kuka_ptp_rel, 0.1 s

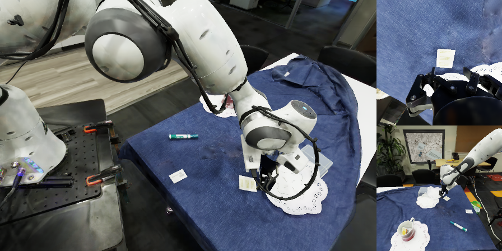R joints -21 65 1 -74 -3 138 7, 676 -243 33, -2 0 -100, 44 90 -1, 88. Camera 249 -473 677, 31 62 -72, 93 -37 9

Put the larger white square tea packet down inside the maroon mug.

PTP_REL {A1 -0.01, A2 0.42, A3 0.04, A4 0.27, A5 -0.12, A6 0.23, A7 -0.08}
